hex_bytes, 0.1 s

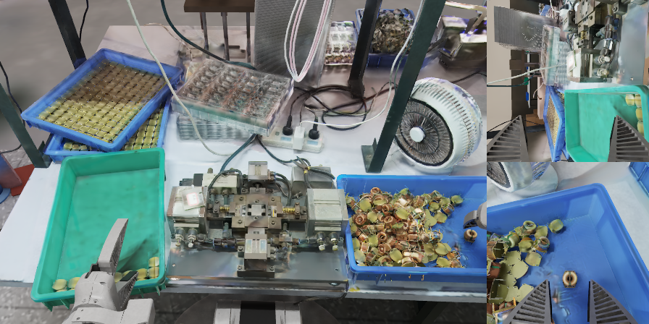R 549 827 535, 14 91 40, 95 -1 -32, 51. L -244 700 411, 4 36 93, 1 93 -36, 119. Camera 911, -2 74 68, 100 2 0

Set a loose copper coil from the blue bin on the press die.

7E380C88C80080080091D800800800800800800029
